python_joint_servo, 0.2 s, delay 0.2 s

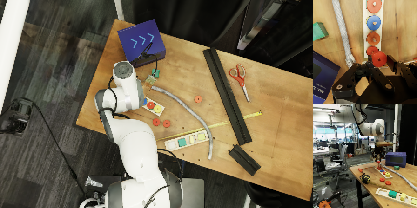R joints -4 25 17 -110 -6 134 -48, 608 132 90, -1 3 -100, -89 46 2, 35. Camera 332 -14 1374, 17 1 -99, 6 -100 0
arm.servo_j([-0.069, 0.436, 0.288, -1.928, -0.103, 2.340, -0.836])
arm.gripper.move(0.035)

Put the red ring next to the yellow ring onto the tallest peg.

arm.servo_j([-0.043, 0.467, 0.271, -1.904, -0.141, 2.346, -0.796])
arm.gripper.move(0.020)
